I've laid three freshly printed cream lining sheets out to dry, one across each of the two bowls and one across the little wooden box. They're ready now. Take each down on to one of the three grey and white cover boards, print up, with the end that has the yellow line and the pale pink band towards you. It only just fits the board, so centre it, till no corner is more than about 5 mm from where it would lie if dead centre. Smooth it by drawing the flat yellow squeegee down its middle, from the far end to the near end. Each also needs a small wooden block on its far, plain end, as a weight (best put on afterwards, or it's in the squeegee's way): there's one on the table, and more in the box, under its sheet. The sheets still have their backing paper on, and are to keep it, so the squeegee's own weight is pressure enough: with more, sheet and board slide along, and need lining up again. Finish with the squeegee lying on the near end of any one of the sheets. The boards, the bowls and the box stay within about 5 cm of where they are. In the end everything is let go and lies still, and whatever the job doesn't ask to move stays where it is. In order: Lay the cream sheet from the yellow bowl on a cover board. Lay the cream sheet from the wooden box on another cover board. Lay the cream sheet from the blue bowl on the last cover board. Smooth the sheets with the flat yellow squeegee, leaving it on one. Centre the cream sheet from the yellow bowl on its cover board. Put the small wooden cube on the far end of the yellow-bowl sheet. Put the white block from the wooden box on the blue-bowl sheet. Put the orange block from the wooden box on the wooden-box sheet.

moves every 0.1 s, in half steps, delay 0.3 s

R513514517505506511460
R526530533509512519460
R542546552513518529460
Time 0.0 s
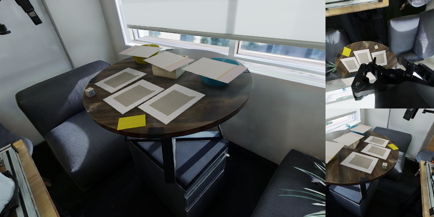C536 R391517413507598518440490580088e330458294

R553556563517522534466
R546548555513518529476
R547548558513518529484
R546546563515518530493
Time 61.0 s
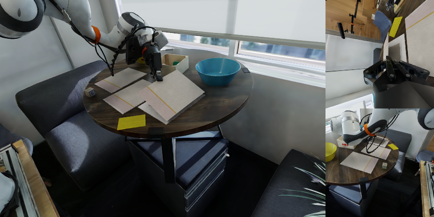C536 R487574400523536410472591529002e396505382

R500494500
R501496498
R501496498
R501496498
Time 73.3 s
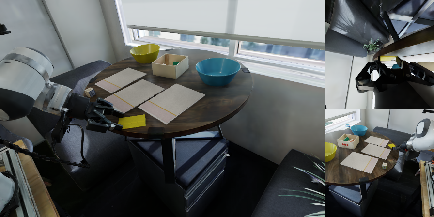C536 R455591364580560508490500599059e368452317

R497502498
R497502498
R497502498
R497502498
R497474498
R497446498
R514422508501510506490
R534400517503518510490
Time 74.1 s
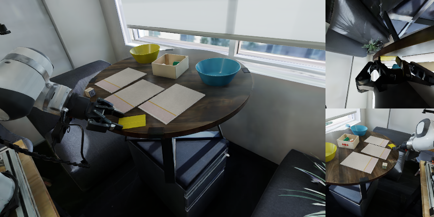C536 R455591364580560508489500599059e367451317

R558402529506526512490
R571414538507532515490
R560440533505526513490
R562454537504526515490
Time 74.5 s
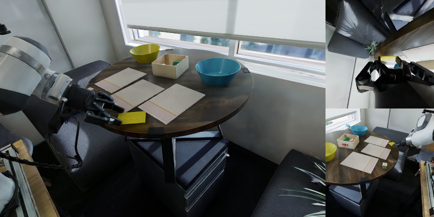C536 R457584365577564502496501600059e364451311

R569464537503530517490
R560474533501526516490
R570474540498522516490
R572476544497520518490
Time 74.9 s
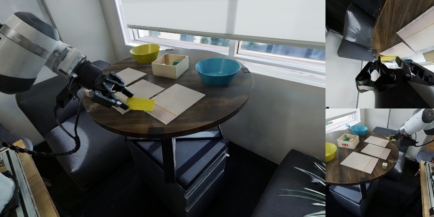C536 R465574369570571493512497599059e363451311

R573476545497520518490
R579478551494502518490
R581484555492486519490
R568492546491482516490
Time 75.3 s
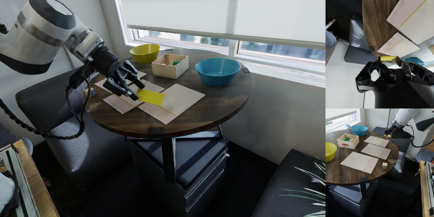C536 R475568375560579487526496596059e368452318

R563498545493472513490
R557504544493462513490
R551506542495454514490
R548506539495450511490
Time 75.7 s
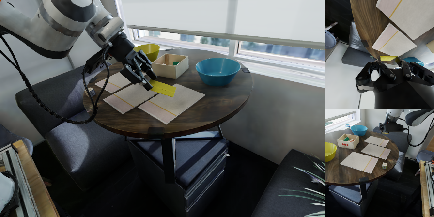C536 R485566382554583489519501598059e373453325

R546508538496450509490
R543508536496448509490
R540510536496448509490
R538510540496448509490
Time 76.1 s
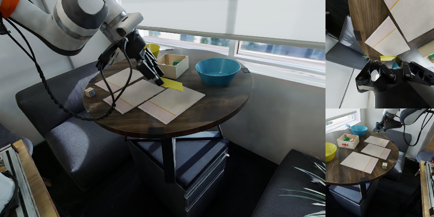C536 R492567387550587501494502600059e377455330

R536510543496448509490
R535512544496446509490
R536512546496446509490
R535512544496446509490
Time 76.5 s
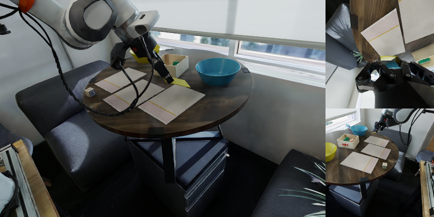C536 R497567390544589511472503596059e380456333

R530518544496448512490
R527520544497448515490
R514532535498460513490
R505538528499472512490
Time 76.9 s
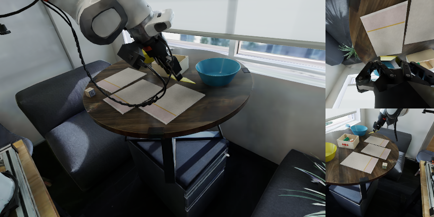C536 R503569395537591521445503583059e386459336

R493540520500482510490
R489532519501488508490
R486524517503492507490
R486516517502494504490
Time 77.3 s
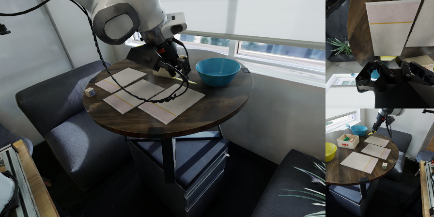C536 R506573397531592524433503574059e391462338

R487516515502496504490
R487516515
R486518512
R486518512
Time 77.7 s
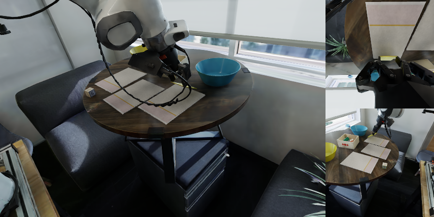C536 R505577397528593525430502572059e393463338

R487514511
R486508512
R486504512
R486502512
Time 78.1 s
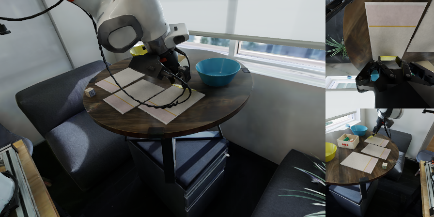C536 R505579396528593525430502572059e394464339

R485502514
R485502514
R487500511
R491500506
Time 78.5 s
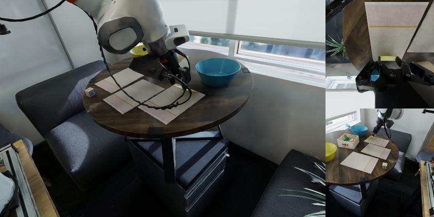C536 R505580397527593525430501571059e394464339

R494500501
R494498498
R494498498
R494498498
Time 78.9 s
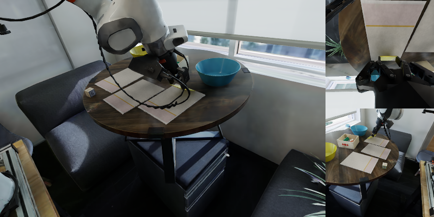C536 R504580398527593526430500571059e394464339

R494498498
R496498499
R497498498
hold
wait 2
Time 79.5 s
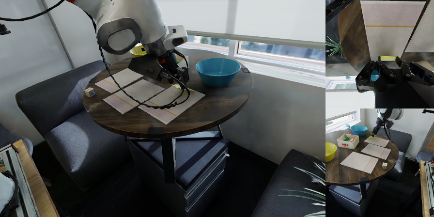C536 R503580398527593526430500571059e394464339

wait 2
R480498480
R459496458
R452496453
R441496441
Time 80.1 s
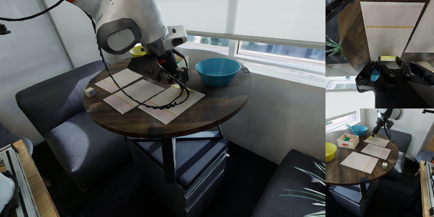C536 R503580398527593526430500571059e394463338

R434496438
R435496439
R432496437
R431494435
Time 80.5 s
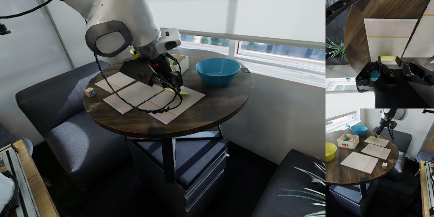C536 R496580390526593526429500571059e389460334

R435494439
R434494438
R433492435
R438492439
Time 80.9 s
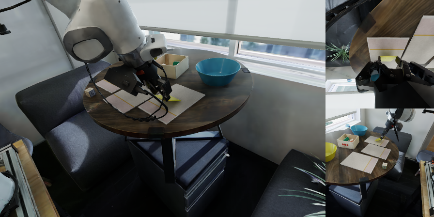C536 R487581382525593526429499571059e382456330

R435492436
R435490433
R441490438
R453460449
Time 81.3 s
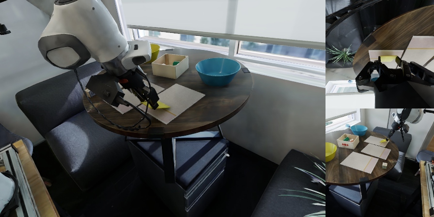C536 R477581373525593526429499571059e374453325

R462430460
R470432503
R470444545500500500490
R468464578
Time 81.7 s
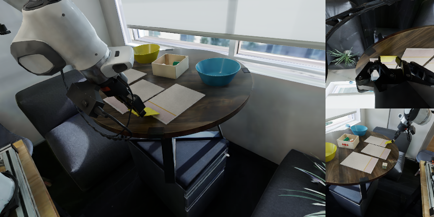C536 R468580364525593526429500571059e365451320

R481482565
R484492567
R488494572499504504490
R489494588498504503490
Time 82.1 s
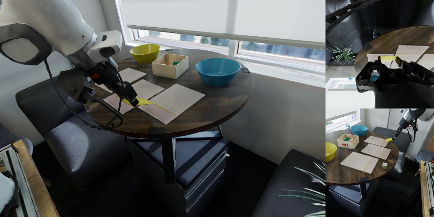C536 R463572371527593527427501569059e356451318

R496494581
R499494588
R501498594499504504490
R501500604499504504490
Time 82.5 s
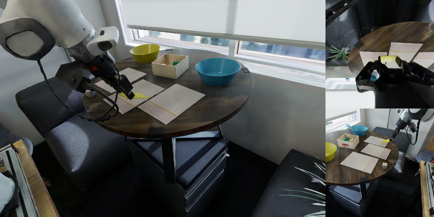C536 R459572380526593526427501568059e355451319

R505500590499504504490
R504502594499504504490
R502502597499504504490
R499500608498504506490
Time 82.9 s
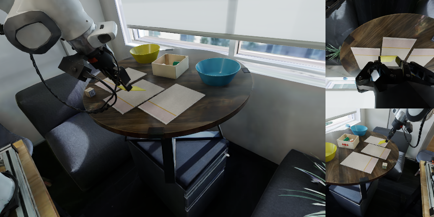C536 R456571390526593525427502568059e356451322

R502502593500504507490
R504502594500504507490
R503502596498504506490
R499502608498504506490
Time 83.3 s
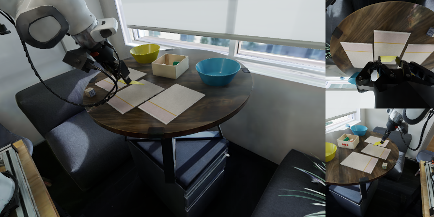C536 R453571402525594525426502567059e359451325

R500502593499504504490
R500502596501504506490
R499502600500504507490
R495502610498504506490
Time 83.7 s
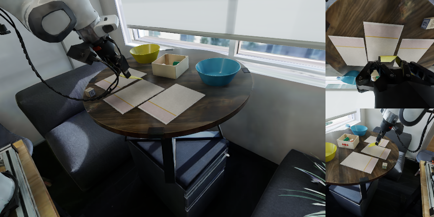C536 R450570415524594524425502567059e364452329

R497502596498506506490
R498504599498506506490
R498504602498506506490
R497504611499504504490
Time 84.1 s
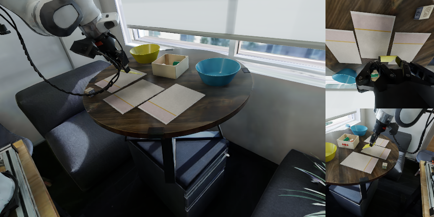C536 R448570425523594524425502566059e368453332

R500504596499504504490
R499506598499506504490
R499506600498506506490
R499506605497506505490
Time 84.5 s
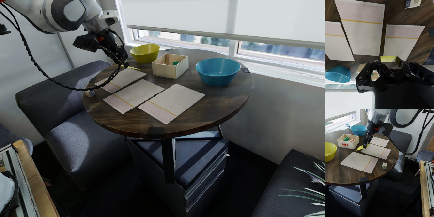C536 R445570437522595524425501566059e373455336

R501506594498506503490
R502522573498506503490
R504536552498506503490
R506542536499506502490
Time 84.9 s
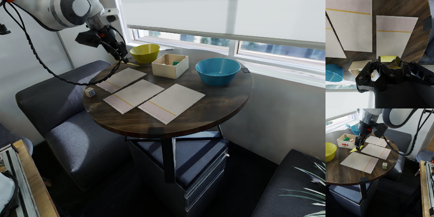C536 R442569450520595523424501565059e378458341

R508538530499508502490
R510532524500508500490
R512526521501506498490
R513524519501506498490
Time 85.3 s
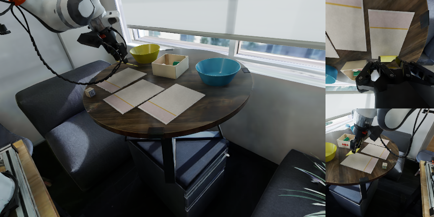C536 R440573454519596522424500565059e381460344

R513524517504506498490
R513524517504506498490
R510526514504506498490
R511522513504506498490
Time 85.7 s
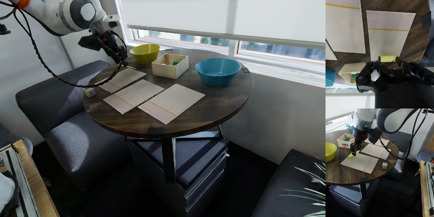C536 R439576454518596521424500565059e383461346

R510518514504506498490
R511512513502508497490
R511510513501508498490
R510510514501506498490
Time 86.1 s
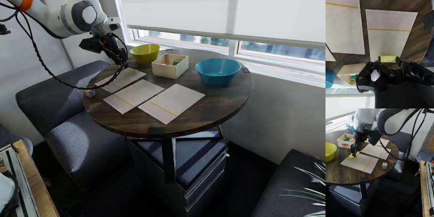C536 R439579454518596521424500565059e384462346

R511510513503506500490
R510508514
R510506514
R507502510
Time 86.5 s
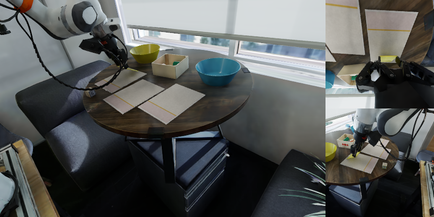C536 R439579454519596521425500566059e384462347

R506500509
R504498505
hold
hold
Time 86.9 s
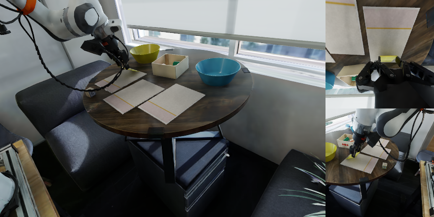C536 R440580455519596522426500567059e385463348

hold
hold
hold
hold
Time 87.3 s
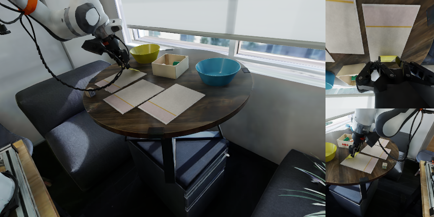C536 R441580456519596522426499567059e385463348

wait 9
R479500475
R458502453
R452500446
R438498431
R431496421
R431496421
R430496415
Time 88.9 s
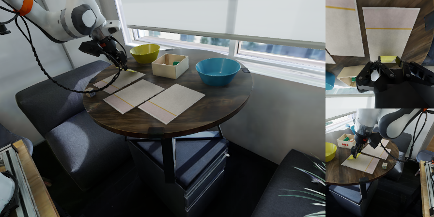C536 R436581452520596522425500566059e382461345

R431494411
R437494416
R437494413
R436494410
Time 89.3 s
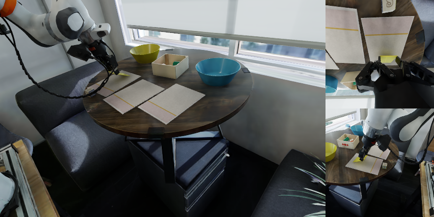C536 R428581444519596522425500567059e375457341

R441494418
R437492416
R435492416
R440490422
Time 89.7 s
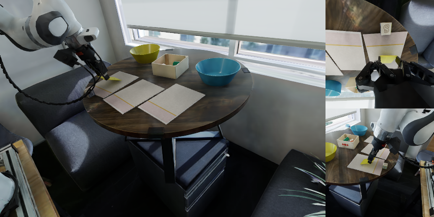C536 R418582432518596521426499567059e365453334

R448464431
R458438438
R505436455
R544442465500500497490
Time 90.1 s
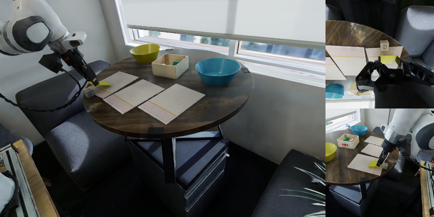C536 R410582424518596521426499567059e356452327

R566460473
R580480484495502504490
R590490495494502505490
R598494504495502507490
